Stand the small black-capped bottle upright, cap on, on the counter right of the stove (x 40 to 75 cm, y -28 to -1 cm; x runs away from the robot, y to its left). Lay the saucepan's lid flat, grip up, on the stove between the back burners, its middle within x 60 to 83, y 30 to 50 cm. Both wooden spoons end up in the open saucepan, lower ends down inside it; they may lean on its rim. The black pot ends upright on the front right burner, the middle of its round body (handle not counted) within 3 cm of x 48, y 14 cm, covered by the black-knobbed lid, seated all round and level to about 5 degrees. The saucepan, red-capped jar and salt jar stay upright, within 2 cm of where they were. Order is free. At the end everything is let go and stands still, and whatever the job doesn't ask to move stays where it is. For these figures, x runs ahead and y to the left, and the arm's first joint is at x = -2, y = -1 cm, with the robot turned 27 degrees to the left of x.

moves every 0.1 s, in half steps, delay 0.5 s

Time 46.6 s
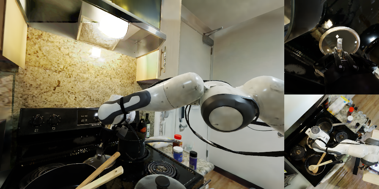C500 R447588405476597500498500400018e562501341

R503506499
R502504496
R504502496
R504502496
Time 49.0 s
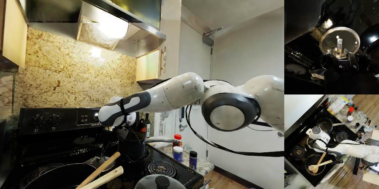C500 R447588405474596501498500400050e563498340

R577394389499492497500
R576414397500494500505
R572432408500496500505
R567448419
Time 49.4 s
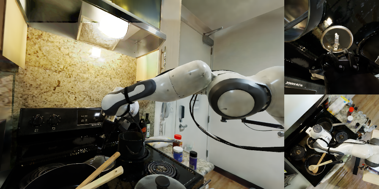C500 R450572401471596500499500400050e569487336

R552466445503502499500
R547472445503502499500
R547474441502502501500
R549472433
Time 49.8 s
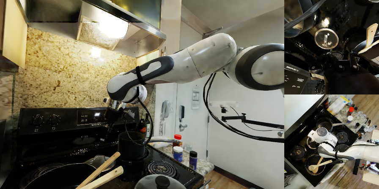C500 R458557385470595497505499400055e579472329

R540476446
R542478443504504502500
R544484439504502502500
R548486430
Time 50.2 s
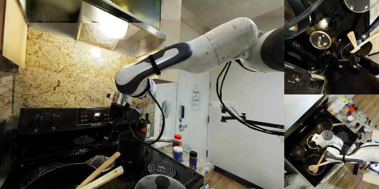C500 R464553374470595496508498400055e589464326

R538488445503504504500
R538488441503504504500
R540490437502502505500
R542490434
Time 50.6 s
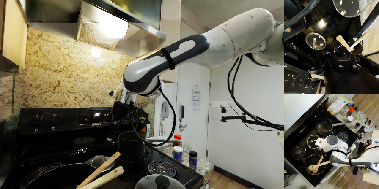C500 R470551364469595495510499401055e597459324

R534490445
R529492454503504504500
R522494464
R519496471503504504500
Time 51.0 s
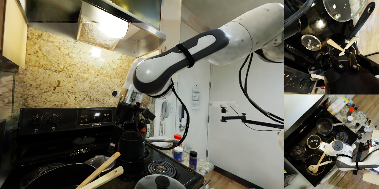C500 R475551354469595495512499401055e605455324

R514496476503504504500
R509494482503504504500
R505492489503506504500
R501496494503506504500
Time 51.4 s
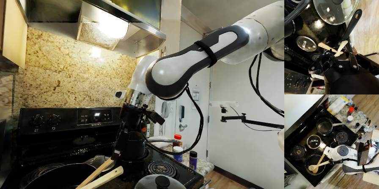C500 R481552344468595494514499401055e612453325

R499498497503506504500
R496502498504506502500
R496504498504506502500
R493498501504506502500
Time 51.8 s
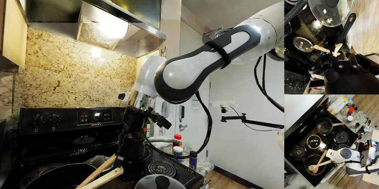C500 R484553340467594494516499401055e615452325

R491494505504508502500
R489488508504508502500
R488488510503508504500
R488486510503508504500
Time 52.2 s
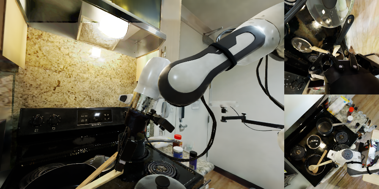C500 R485555338467594493517499401055e616452325

R488486510502508501500
R492488507502506501500
R493490505
R493494505
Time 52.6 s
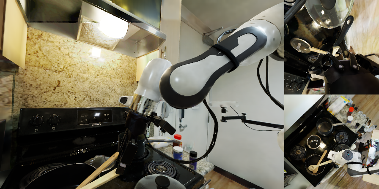C500 R485556337467594493517499401055e616452325

R494496504
R494500504
R496502503
R496504503
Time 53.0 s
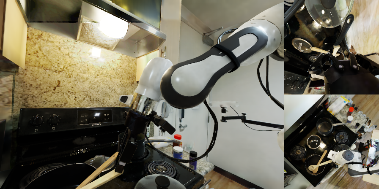C500 R485554338466594495514500401055e616452325

R499504502
R499504502
R499504502
R499504502
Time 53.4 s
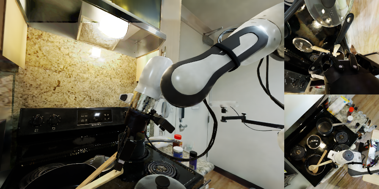C500 R484553338465594495513500401055e616452325

R499504502
hold
hold
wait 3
R494518499
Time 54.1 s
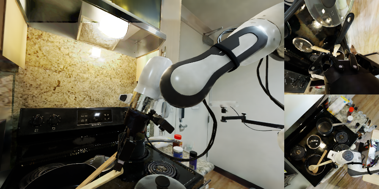C500 R484554338466594496513500401055e616452325

R487536498
R479558498
R469572496
R466566497
R467554499
R473532500499498506500
R479512501499498506500
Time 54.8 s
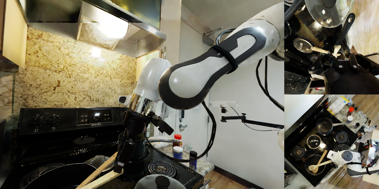C500 R484557339468595496513500401055e613452324

R484500501499498506500
R487494500499498506500
R489496499499498506460
R492500498499498506460
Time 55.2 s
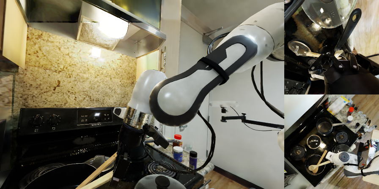C500 R481567338469595496512500401055e607454322

R494502499499498506460
R496502498500498504460
R498504499499498502469
R500502500499498502474
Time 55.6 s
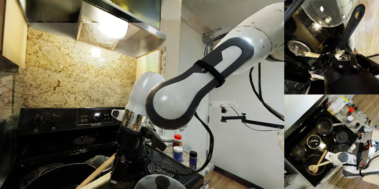C500 R480567338468595496512500401052e605455321

R501502498499498502474
R501502498499500502474
R510482498
R518460500
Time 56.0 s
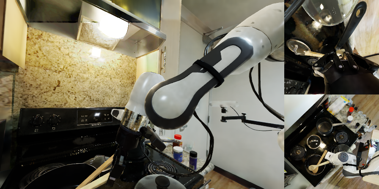C500 R479567338467594496513500401026e605455321

R526418506
R534376512
R539360517
R539358519
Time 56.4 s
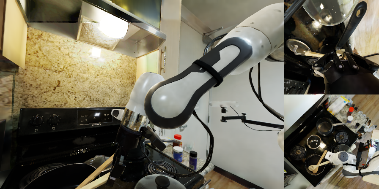C500 R479567338467594495513500401026e606455321

R538388519
R531420518500504496490
R525456512501506494490
R521480508502506492490
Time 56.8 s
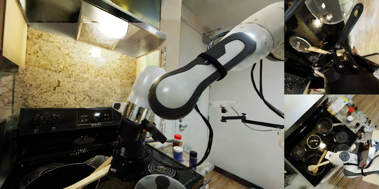C500 R479556339465593495515501401026e611453323

R519492507504506493490
R517494506504506493490
R516494508504506493490
R516494508502506492490
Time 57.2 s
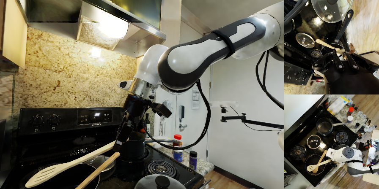C500 R482541341463593493516499401026e619451326

R513492504501506494490
R509492504
R507492504
R504496502
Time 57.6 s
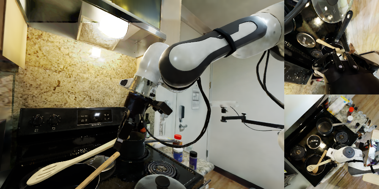C500 R482541341464593494515500401026e620451327

hold
hold
hold
hold
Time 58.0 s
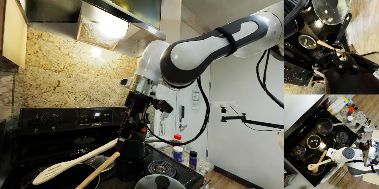C500 R484540342466594496513500401026e621451327

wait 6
R521492499499502502490
R541480498501504503490
R567468504501508503490
R588456508498512504490
R602450510497514505490
R584462506496510504490
R583470517497510505490
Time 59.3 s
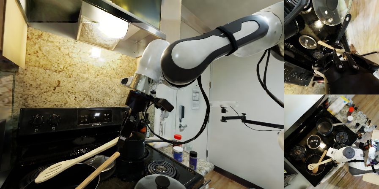C500 R485539342466594496512501401026e623450328

R582478529498512504490
R585480544500514504490
R570484535499510502490
R565488541500510504490
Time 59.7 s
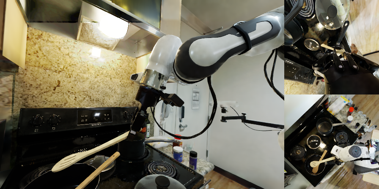C500 R495534345465594499506501400026e633450330

R562492551500510504490
R562496564500512504490
R552496553501510503490
R551496554500508504490
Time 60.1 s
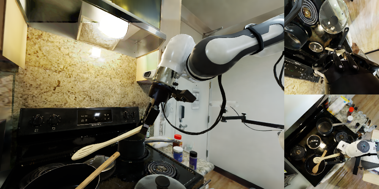C500 R505531352464593500501501400026e644450332

R551496559500508504490
R557498570500508504490
R548498557501506503490
R549498558501504503490
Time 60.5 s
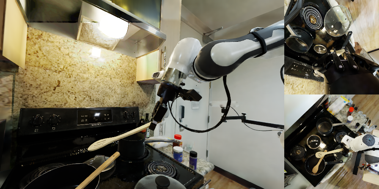C500 R512530361463593502495501400026e651452333

R550498561501504503490
R554498571501506503490
R546498556
R544500560503502504490
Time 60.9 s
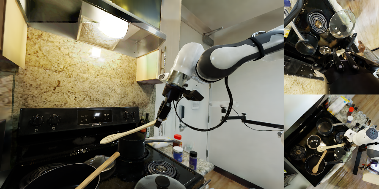C500 R519530371463593504488500401026e656453333

R542502563503504504490
R543506575502504505490
R534504562
R527506567502504505490
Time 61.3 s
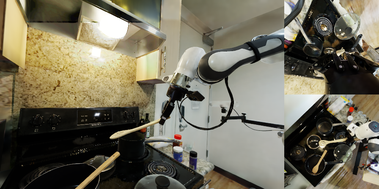C500 R525530381463593506483500401026e659453332

R517508573504506506490
R513510587505506507490
R506508574506504505490
R498514581504506504490
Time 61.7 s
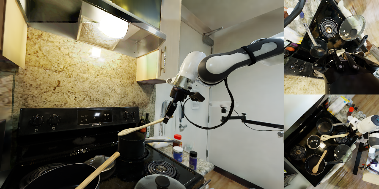C500 R531531391463593507479499402026e661454332

R488518588505506503490
R481524598504508504490
R476520580504506504490
R464530574503504499490
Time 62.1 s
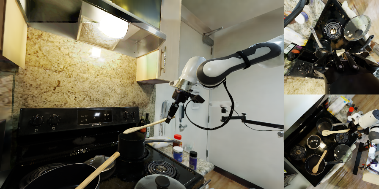C500 R536533401462592509474498403026e661454333

R452538570500502496490
R448542570499502493490
R439550566498502486490
R434552557499500479490
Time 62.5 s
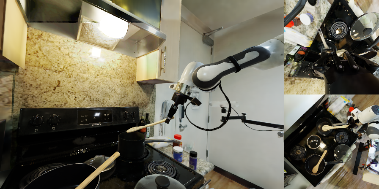C500 R537537413462592512469499405026e655453335

R438548545499498479490
R442544536499498479490
R451538532500498482490
R460530527499496484490
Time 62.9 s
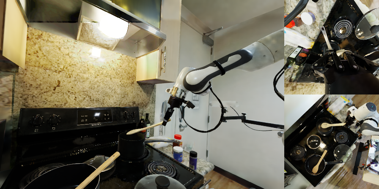C500 R534543420465593510466497406026e642451337

R466524523499496488490
R472518520498496490490
R478512518498498495490
R481512515
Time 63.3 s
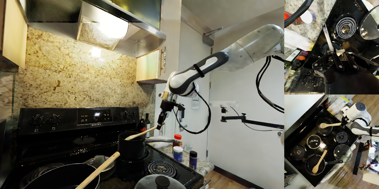C500 R527551424475597508465499406026e624452337

R484514514498498499490
R485516513
R486514511
R486510511
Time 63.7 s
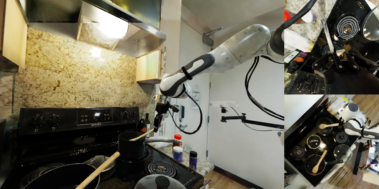C500 R524554425482598507466501406026e613454335

R488506510
R489502508
R490500506
R490500506
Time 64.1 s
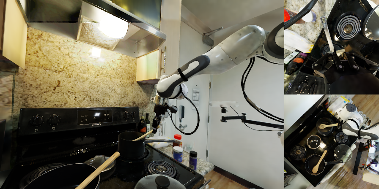C500 R523556426483598507465501406026e609455335

R490500506
R491500505
R494502504
R495502502
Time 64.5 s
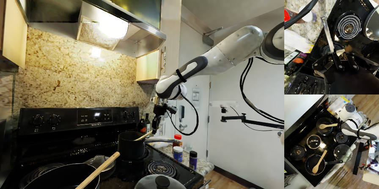C500 R522557426483598508465501406026e607455335

hold
hold
hold
hold
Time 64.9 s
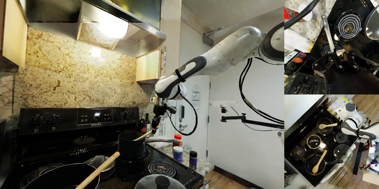C500 R522557427482598507466500406026e607456335

hold
R501500498498500499523
R501500498498500499523
R501500498500500500523
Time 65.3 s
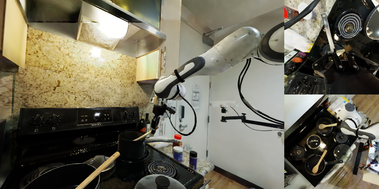C500 R521557427482598507467500406026e606456335

R500502500500500500514
R505478498
R509452495
R514414494500494500500
R521384493502490501500
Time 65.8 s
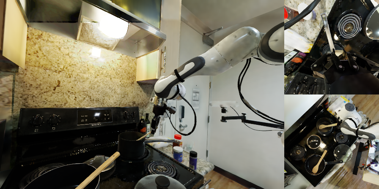C500 R521557427482598506466500406044e606456335

R512368479501478503505
R503366466502468505505
R484398443501462507506
R467434428504458506500
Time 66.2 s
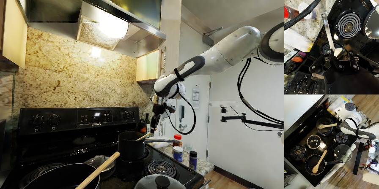C500 R520553427482598506468500405049e608455336

R461464421504460504500
R456486418505462503500
R457496416505464503500
R457500416505466503500
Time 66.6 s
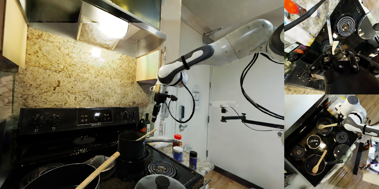C500 R520534425478598503481499402054e615453336

R470502434504474502500
R470506434503474504500
R467508430504472506500
R459512420504470506500
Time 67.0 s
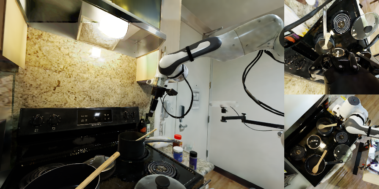C500 R511529413475597500500500400054e619452335

R465510431501476507500
R460516431502474510500
R458524432502472510500
R451532427502470510500
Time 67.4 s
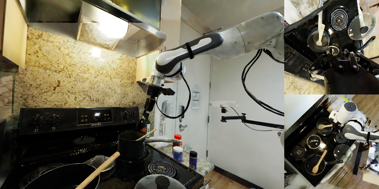C500 R505529404475597498514501401054e618452334

R459530442503476508500
R457538443505476509500
R454546444505474509500
R450554438505470509500
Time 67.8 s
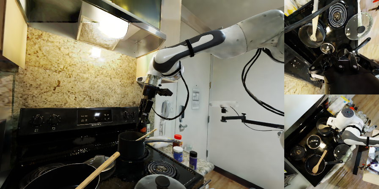C500 R499531393473596494528502404054e617452333

R460548451503478508500
R459552453505478507500
R459556453505476509500
R457560447505474509500
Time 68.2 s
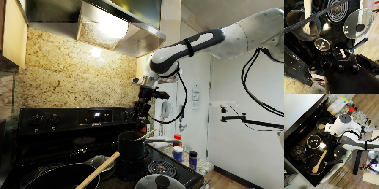C500 R493534384472595490542503409054e614453331

R465552458505478507500
R469548464505482507500
R473540469505484507500
R476534472504486506500
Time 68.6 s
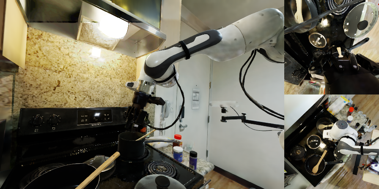C500 R487541375471595486553504416054e610454329

R478530476504488506500
R480526481504490506500
R484520488504492504500
R485518490504494504500
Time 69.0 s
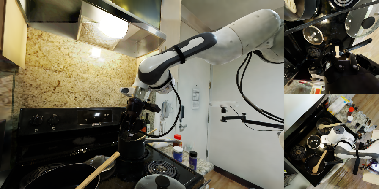C500 R482548369471594483563506422054e605455328

R486514493504496504500
R484514492504496506500
R483514494504496506500
R485512495504496504500
